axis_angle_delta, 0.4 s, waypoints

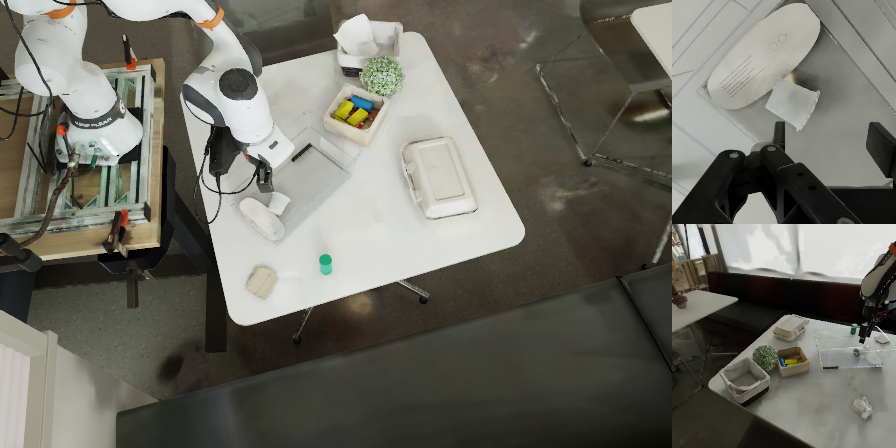R 400 -213 124, 4 3 -100, 7 100 4, 62. Camera 497 -901 1200, 4 45 -89, 99 -12 -2

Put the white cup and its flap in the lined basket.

position: 1.0 -2.8 -5.5; rotation: 0.10 0.03 -0.99 27.1; gripper: 6.3
